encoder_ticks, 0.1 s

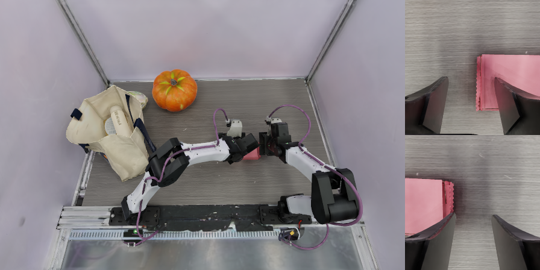R joints 9 74 32 -12 3 5, 286 -270 41, 59 3 -81, 5 -100 0, 50. L joints -64 128 96 -35 -41 -55, 296 -98 44, 72 2 -69, 1 -100 -1, 65. Camera -168 12 962, 50 1 -87, -1 -100 -2
2145,2893,2417,1912,2085,2101,50,1324,3502,3143,1653,1577,1418,65

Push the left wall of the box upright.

2173,2891,2446,1884,2112,2136,50,1322,3500,3139,1636,1594,1414,65
